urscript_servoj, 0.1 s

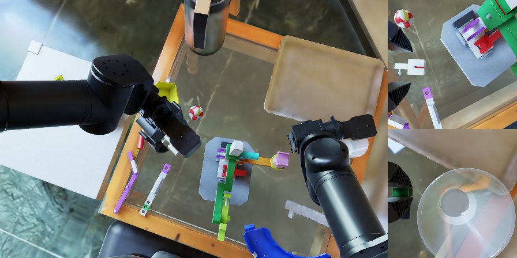R joints -30 -10 51 -38 -113 -2 -50, 408 -206 30, 9 -15 -98, -87 -50 -1, 14. L joints -45 35 -94 -77 -10 12 -46, 315 119 86, -13 -22 -97, -88 48 1, 44. Camera 172 16 1086, 18 6 -98, 31 -95 0
servoj([-0.5204, -0.1668, 0.8972, -0.6641, -1.9710, -0.0342, -0.8785]) # right
rq_move(218) # right
servoj([-0.7932, 0.6056, -1.6484, -1.3371, -0.1663, 0.2177, -0.8008]) # left
rq_move(135) # left

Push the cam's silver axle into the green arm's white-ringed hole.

servoj([-0.4518, -0.2667, 0.8768, -0.9222, -1.9681, -0.0765, -1.0127]) # right
rq_move(255) # right
rq_move(132) # left
